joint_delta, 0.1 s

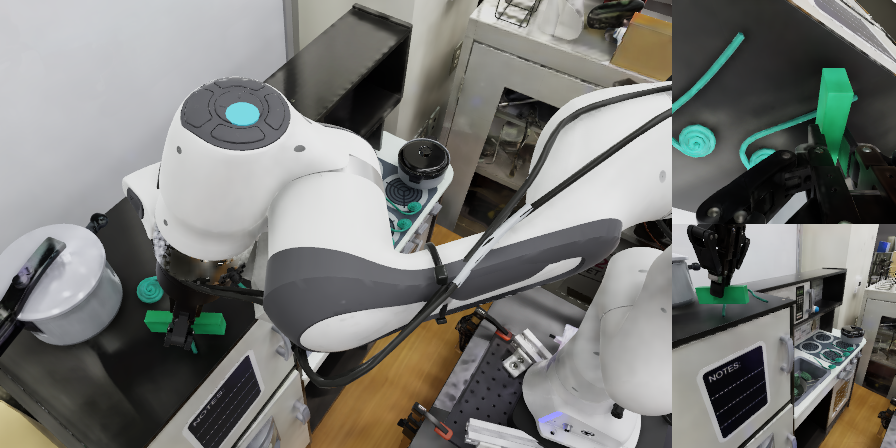R joints 13 -2 23 -98 -1 115 7, 508 377 411, 29 16 -94, -48 88 0, 15. Camera 215 506 964, 31 -50 -81, -85 -53 0

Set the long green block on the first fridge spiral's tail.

R498484497464502535497485
